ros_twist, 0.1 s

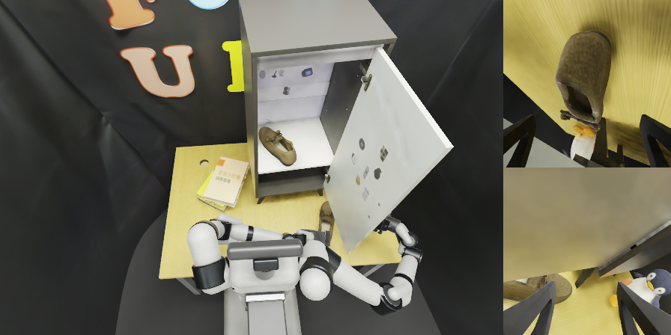R 272 -461 271, 61 75 -26, 69 -34 64, 53. L 233 -280 122, 37 -48 -80, 27 87 -40, 89. Camera -195 23 1364, 56 0 -83, -4 -100 -3

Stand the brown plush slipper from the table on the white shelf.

right_twist: {linear: {x: 0.000, y: 0.000, z: 0.000}, angular: {x: 0.00, y: 0.00, z: 0.00}}
right_gripper: {position: 0.054}
left_twist: {linear: {x: 0.044, y: -0.058, z: -0.103}, angular: {x: 0.03, y: 0.00, z: 0.01}}
left_gripper: {position: 0.090}
